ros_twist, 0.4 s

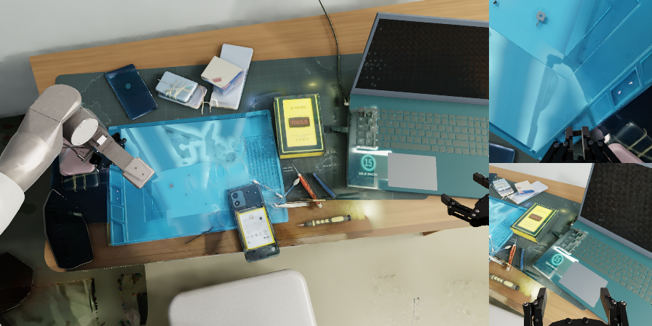R 255 -456 207, 76 28 -59, 33 -94 -1, 70. L 518 205 27, 1 0 -100, -64 77 -1, 11. Camera 153 -23 969, 30 -6 -95, -21 -98 0

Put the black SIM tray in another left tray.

right_twist: {linear: {x: 0.000, y: 0.000, z: 0.000}, angular: {x: 0.00, y: 0.00, z: 0.00}}
right_gripper: {position: 0.070}
left_twist: {linear: {x: 0.000, y: 0.002, z: -0.020}, angular: {x: 0.00, y: 0.00, z: 0.00}}
left_gripper: {position: 0.008}
